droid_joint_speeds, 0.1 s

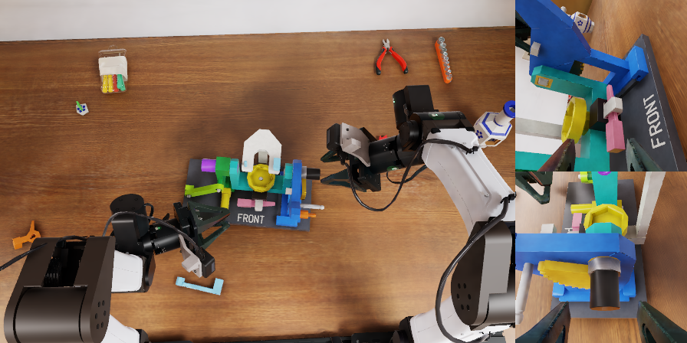R joints 1 100 71 -56 -50 -79, 325 -116 151, 5 77 -63, 99 -11 -7, 44. L joints -2 99 14 53 67 99, 256 87 84, 31 -93 -20, -42 6 -91, 34. Camera 33 35 906, 36 -2 -93, -4 -100 1

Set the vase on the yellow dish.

[-0.23, 0.05, 0.29, -0.33, 0.15, -0.10, 0.32, 0.00, 0.00, 0.00, 0.00, 0.00, 0.00, 0.63]
